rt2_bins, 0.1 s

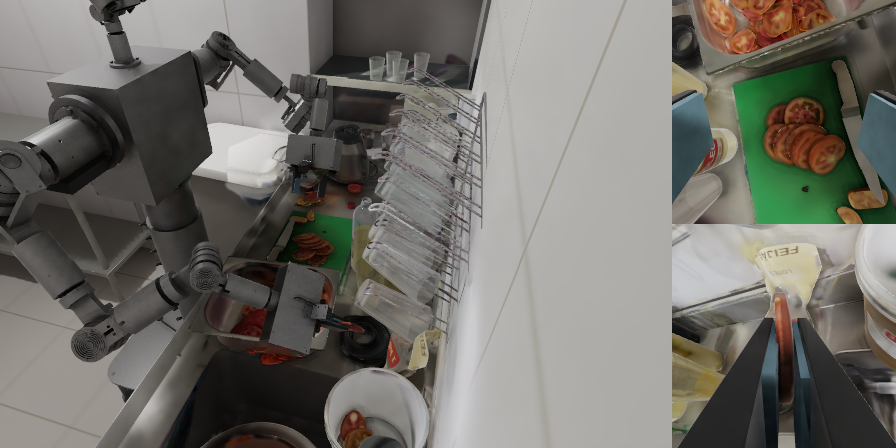R 597 -305 225, 76 31 -58, 6 -91 -41, 5. L 398 93 253, 0 -53 -85, -97 20 -12, 75. Camera 726 -793 888, -21 75 -63, 96 27 0

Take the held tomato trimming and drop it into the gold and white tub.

0 136 79 143 110 116 115 255 128 128 128 128 128 128 21
